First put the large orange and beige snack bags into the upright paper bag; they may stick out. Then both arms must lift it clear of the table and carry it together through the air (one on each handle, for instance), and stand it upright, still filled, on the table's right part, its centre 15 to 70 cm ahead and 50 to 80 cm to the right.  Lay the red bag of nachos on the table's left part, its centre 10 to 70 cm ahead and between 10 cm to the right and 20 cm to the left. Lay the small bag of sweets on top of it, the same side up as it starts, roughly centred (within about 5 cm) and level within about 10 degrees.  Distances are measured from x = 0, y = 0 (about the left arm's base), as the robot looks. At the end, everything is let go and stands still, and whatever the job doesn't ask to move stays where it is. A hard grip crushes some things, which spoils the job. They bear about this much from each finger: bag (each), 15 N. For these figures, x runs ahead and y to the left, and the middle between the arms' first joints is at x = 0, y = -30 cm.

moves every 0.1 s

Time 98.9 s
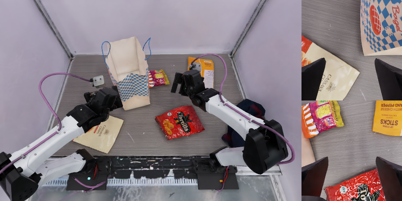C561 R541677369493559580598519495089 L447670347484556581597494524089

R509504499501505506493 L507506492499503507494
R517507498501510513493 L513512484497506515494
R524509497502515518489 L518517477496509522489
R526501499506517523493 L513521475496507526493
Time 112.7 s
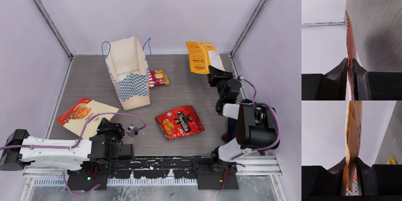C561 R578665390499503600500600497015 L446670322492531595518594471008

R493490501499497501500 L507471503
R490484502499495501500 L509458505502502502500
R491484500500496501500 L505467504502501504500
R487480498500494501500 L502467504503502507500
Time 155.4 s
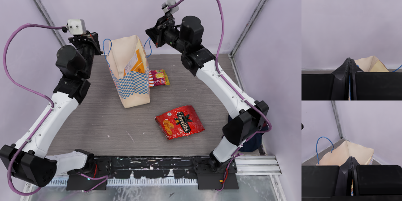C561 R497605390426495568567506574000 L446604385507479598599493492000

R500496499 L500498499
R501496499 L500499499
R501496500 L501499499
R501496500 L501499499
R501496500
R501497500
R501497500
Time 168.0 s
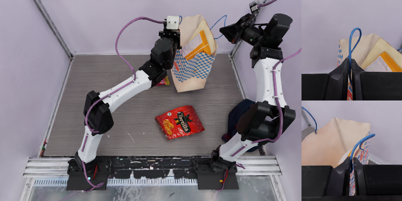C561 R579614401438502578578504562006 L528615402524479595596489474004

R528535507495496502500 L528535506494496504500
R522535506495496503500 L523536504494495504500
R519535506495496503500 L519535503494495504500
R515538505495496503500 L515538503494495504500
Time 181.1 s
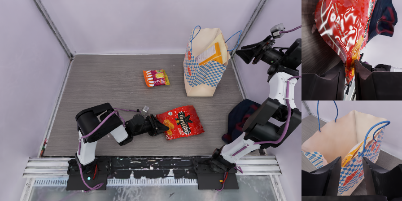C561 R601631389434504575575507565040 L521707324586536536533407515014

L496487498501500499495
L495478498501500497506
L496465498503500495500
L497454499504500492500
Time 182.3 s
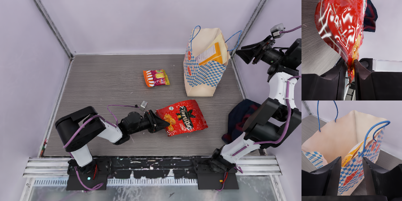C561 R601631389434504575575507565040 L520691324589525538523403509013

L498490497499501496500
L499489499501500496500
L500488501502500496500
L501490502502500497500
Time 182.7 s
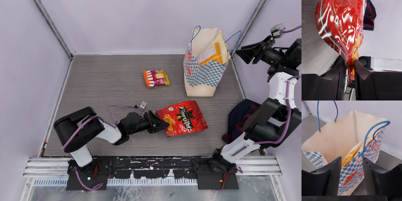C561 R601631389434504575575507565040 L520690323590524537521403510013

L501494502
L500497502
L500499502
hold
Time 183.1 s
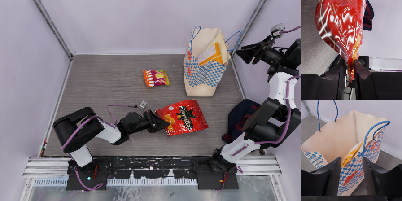C561 R601631389434504575575507565040 L520688323590522537520402509013

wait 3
L489500511500498500500
L478500521500496500500
L468501529500495501500
L473502521500496501500
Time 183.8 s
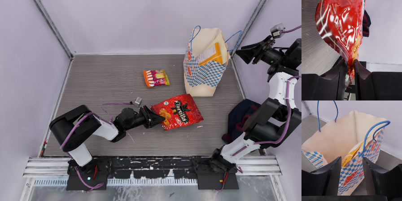C561 R601631389434504575575507565040 L514687332588521543518402511013

L475504516500499502500
L474507514500500503500
L468509518500499504500
L473510516499499504500
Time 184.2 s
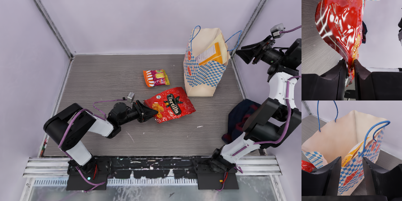C561 R601631389434504575575507565040 L505686340586519548516402511013

L474511514499499504500
L474513513498500504500
L468514518497499505500
L473514515497499505500
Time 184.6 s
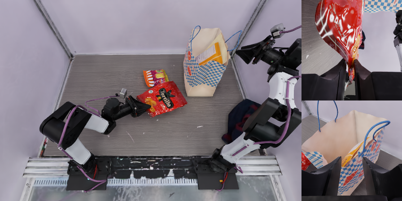C561 R601631389434504575575507565040 L496686348583519552515402512013

L475514515497500505500
L477512514497501504500
L472510520498500504500
L477509519498499503500
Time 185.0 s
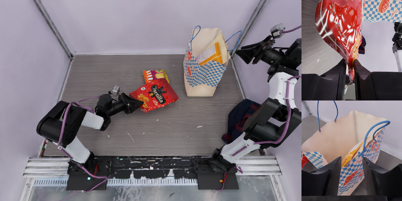C561 R601631389434504575575507565040 L486687354580521556516402513013

L478509520498499503500
L478512520497500503500
L472515524496499504500
L476516521495498504500
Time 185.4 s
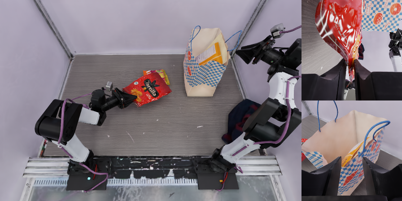C561 R601631389434504575575507565040 L477685362577520561515402512013

L477517520495498504500
L478517519494499503500
L472518524494498503500
L475517521494498503500
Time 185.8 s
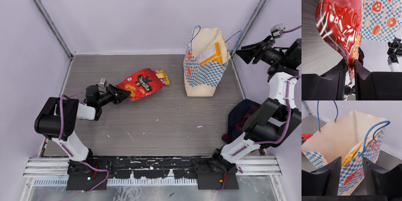C561 R601631389434504575575507565040 L468686370573521565516402514013

L476518520494498503500
L477518519494499502500
L472519523494498502500
L475519520494497502500
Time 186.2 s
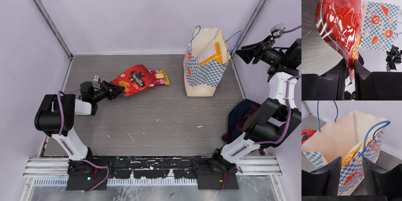C561 R601631389434504575575507565040 L459687378569522569516402515013

L476519520494496502500
L477520520493496502500
L471521525493495502500
L474520521493495502500
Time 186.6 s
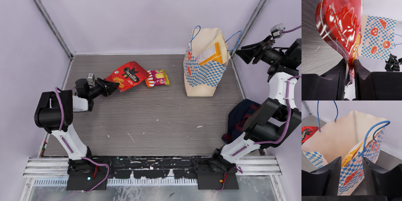C561 R601631389434504575575507565040 L451688385564523573515403517013

L474522520493494502500
L475524520492493502500
L470526526492490503500
L473525522492490503500
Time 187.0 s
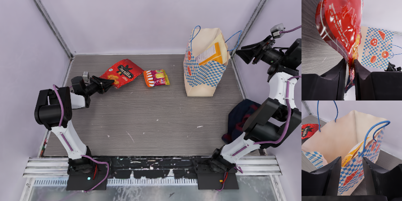C561 R601631389434504575575507565040 L443690392558525578515403520013

L472528523491486503500
L474531521491483504500
L478531520491484503500
L481535516490482503500
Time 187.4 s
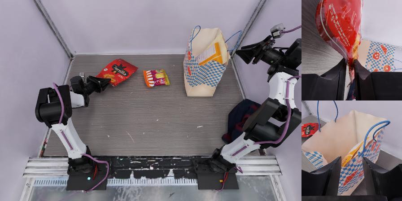C561 R601631389434504575575507565040 L436695397546530584515405526013

L485535512491483502500
L490531509493485502500
L494531505494490501500
L499530501495494500500
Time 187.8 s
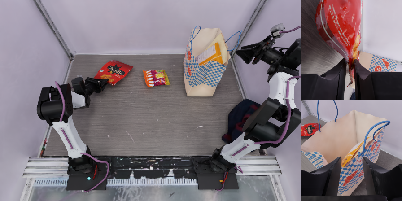C561 R601631389434504575575507565040 L431700401534533588514406530013

L502531498495497500500
L504530497495498499500
L505528496495499499500
L505528495495499499500
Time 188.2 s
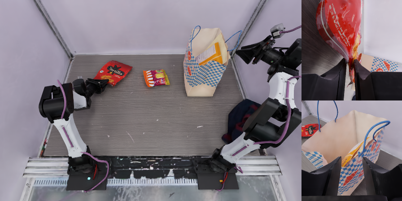C561 R601631389434504575575507565040 L431702402533532589513405529013

L506527495494500499514
L506526494493500499500
L506523495493500499510
L506520496493500499500
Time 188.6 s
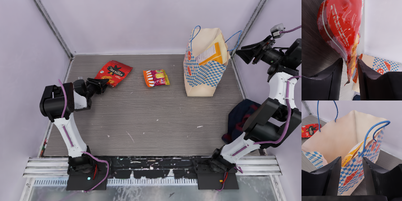C561 R601631389434504575575507565040 L431704402533532589513405529026

L507519497493500499508
L507518497493500499508
L507518497493500499506
L506518497493499499500
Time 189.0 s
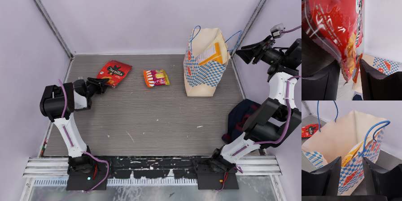C561 R601631389434504575575507565040 L431704402533532589513405529034

L505518497493499499500
L505518497493499499500
L505518497494500499500
L503517497494500499500
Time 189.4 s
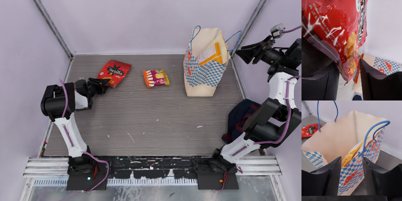C561 R601631389434504575575507565040 L433706401533534588513406531034

L501513497495500500500
L499506499
hold
hold
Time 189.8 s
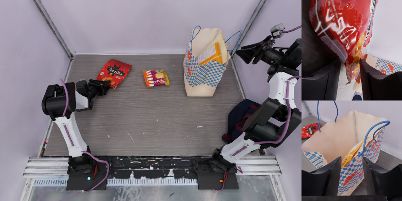C561 R601631389434504575575507565040 L433708401533537587512407535034

hold
hold
hold
hold
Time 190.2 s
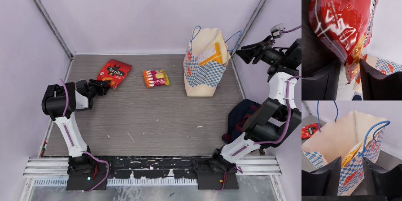C561 R601631389434504575575507565040 L433708401533537587512407535034

hold
L495499487
L491498474
L488492463501502501500
L487485456501504501500
L505473461503511503505
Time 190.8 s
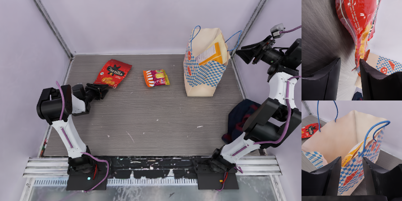C561 R601631389434504575575507565040 L429708392532540586512408538034

L526461466505518505505
L545460476507521505507
L554470481506521505500
L557485483503518503500
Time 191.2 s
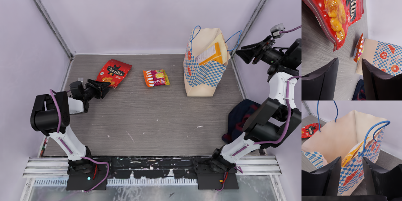C561 R601631389434504575575507565040 L439696387543536583523407529041

L540498485500512502500
L536496490502510502500
L536491494504509502500
L542488497505509502500
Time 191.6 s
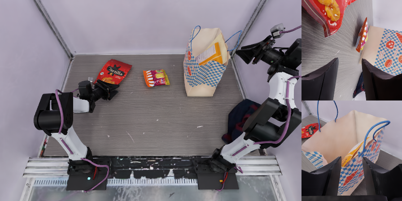C561 R601631389434504575575507565040 L451697383552539576527408529042

L534488499506507502500
L534487503507507502506
L533488508508506502506
L540489511509508502500
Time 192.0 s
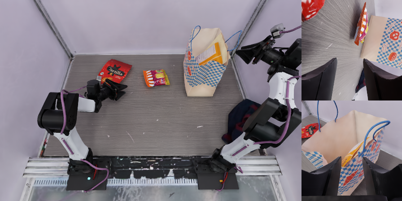C561 R601631389434504575575507565040 L461697382556539573531408525047

L533492508507507502500
L533502509506509502500
L531508511507509503500
L534511514508511503500
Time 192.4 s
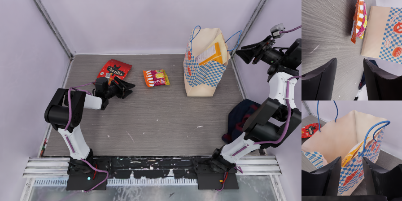C561 R601631389434504575575507565040 L473698384563539568536409519047

L532515513508511503500
L526514512508510502500
L518509515509507500500
L516506516509505499500
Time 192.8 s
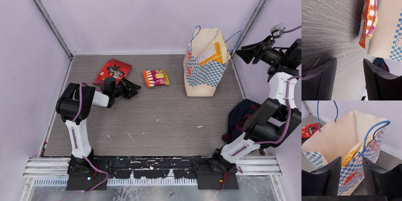C561 R601631389434504575575507565040 L480706387566541563540410516047

L523499521508504498500
L530495526507503498500
L532497527505502498500
L529499526504501499500
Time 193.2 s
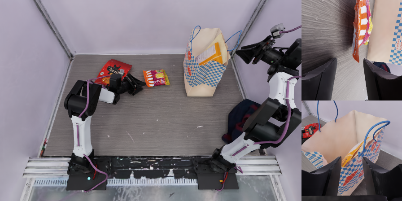C561 R601631389434504575575507565040 L489706395569536563540409509047

L518501517
L514503515
L513502513
L515500515
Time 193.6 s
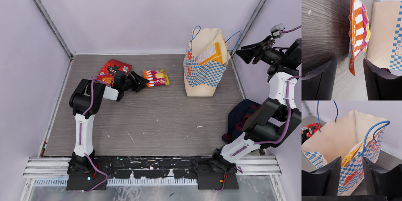C561 R601631389434504575575507565040 L493706399568536564541409508047

L513501511
L511501508
L509501507
L509501508
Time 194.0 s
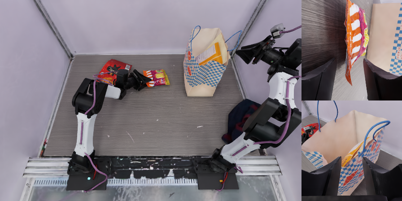C561 R601631389434504575575507565040 L496706402568536564541409508047

L510501508
L510501507
L510501507
L508501505
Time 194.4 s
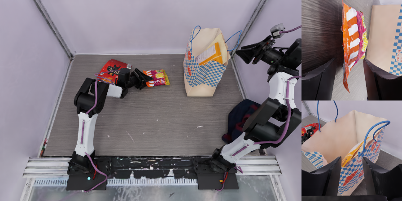C561 R601631389434504575575507565040 L498706404568536564541409508047

L506501504
L504501502
L504501502
L504501502
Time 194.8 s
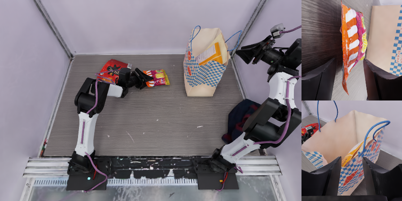C561 R601631389434504575575507565040 L498706404568536564541409508047

L504501502
L503501501
L502501500
hold
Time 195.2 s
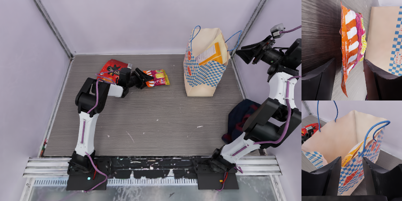C561 R601631389434504575575507565040 L499706405568536564539409509047

hold
hold
hold
hold
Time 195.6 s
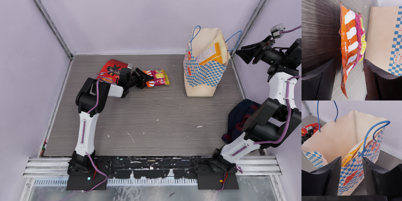C561 R601631389434504575575507565040 L499706405568535564539408509047

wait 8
L499501499500500500495
L499502499500500500495
L499502499500500500492
L498502499500500500492
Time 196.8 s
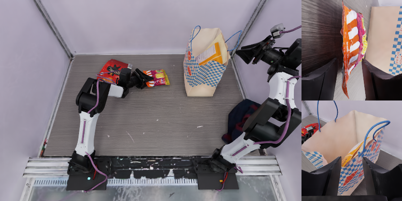C561 R601631389434504575575507565040 L499707405568535564539408509040

L498501499500500500492
L498501500500500500492
L497501501500500500492
L497501501501500499492
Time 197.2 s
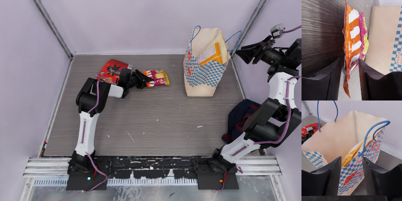C561 R601631389434504575575507565040 L499707405568536564539409509028

L496503501501500499492
L495503500501500499492
L495504500500500500492
L496505499499500500492
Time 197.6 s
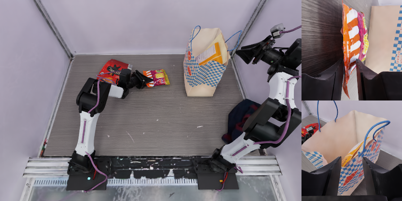C561 R601631389434504575575507565040 L499707405569534564539408508020

L497504499499500500492
L497504499499500500492
L497501499499500500492
L497498499499500500493
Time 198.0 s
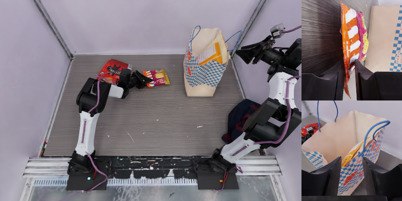C561 R601631389434504575575507565040 L499707405569534564539408508016

L497488499500500499493
L497479499501500498495
L497465499503500496506
L497452499504500494500
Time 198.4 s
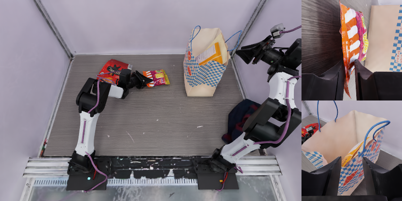C561 R601631389434504575575507565040 L499707404569534564539408508015

L497439500506500491500
L498427503509500488500
L498431505510499489500
L498441506509499491500
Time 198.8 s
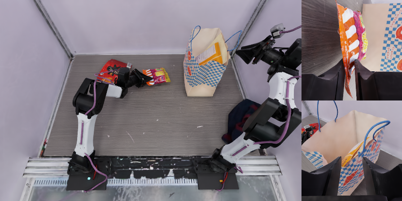C561 R601631389434504575575507565040 L499700403570531564535406507015

L497451506508499492500
L497458506507499493500
L497460506507499494500
L497459506508499494500
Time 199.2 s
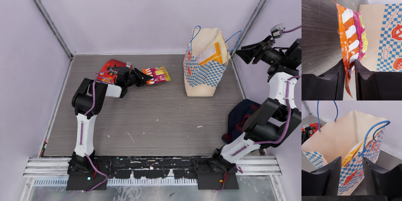C561 R601631389434504575575507565040 L499698403571529564533406507015

L497461506508500495500
L499467505507500496500
L500480503505500497500
L501495501
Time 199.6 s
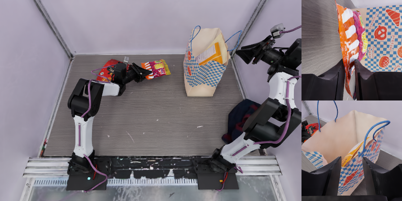C561 R601631389434504575575507565040 L498687405572521567528404499015

L502505500
L501509500
L501509500
L501509500
L501508500
L501509500
L501508500
L501508500
L500508500
L500507500
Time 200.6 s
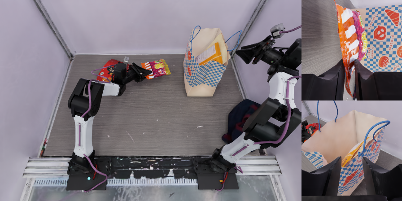C561 R601631389434504575575507565040 L498687405572521567528404500015

L500505500
L500502500
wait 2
L484501501499498501500
L469501502499496502500
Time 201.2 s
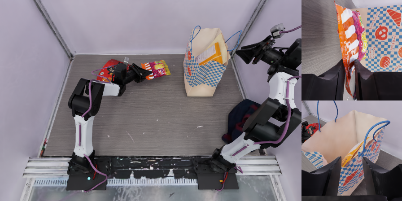C561 R601631389434504575575507565040 L498688405571521567528404501015

L457502502499494502500
L447500502499493502500
L447492501501493502500
L452481499504495502500
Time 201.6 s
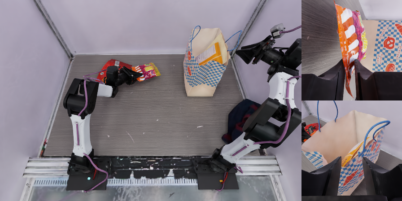C561 R601631389434504575575507565040 L482695407564528572530405510015

L455475498505496502500
L456475497505497502500
L455480497504496502500
L454486495503495502500
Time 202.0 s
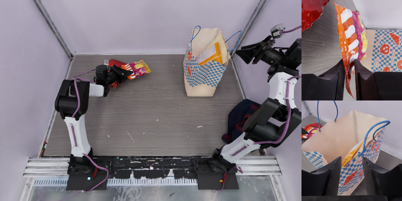C561 R601631389434504575575507565040 L469692409559527576530405511015

L454489495502495503500
L455489494502495503500
L455487496502494503500
L455486495503493503500
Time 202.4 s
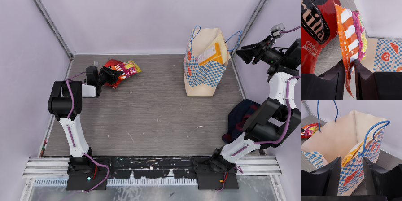C561 R601631389434504575575507565040 L452694409550530581530406516015

L456487495502492504500
L458490495502490504500
L461492496501488505500
L465492497501487505500
